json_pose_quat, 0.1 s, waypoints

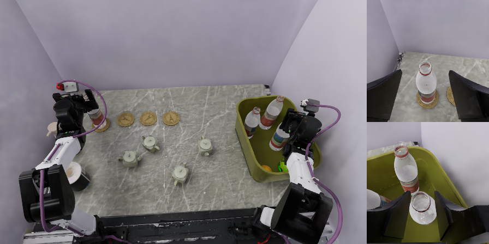R 374 -485 221, 91 -34 -23, -34 -94 1, 42. L 511 382 266, 99 14 -5, 14 -99 0, 84. Camera -124 -5 955, 57 -4 -82, -6 -100 0
{"right": {"position": [0.374, -0.485, 0.221], "rotation": [0.112, 0.774, -0.133, 0.609], "gripper": 0.042}, "left": {"position": [0.511, 0.382, 0.266], "rotation": [0.049, -0.724, -0.048, -0.686], "gripper": 0.084}}

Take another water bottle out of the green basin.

{"right": {"position": [0.373, -0.484, 0.220], "rotation": [0.108, 0.770, -0.135, 0.614], "gripper": 0.032}, "left": {"position": [0.511, 0.382, 0.265], "rotation": [0.047, -0.721, -0.045, -0.690], "gripper": 0.085}}
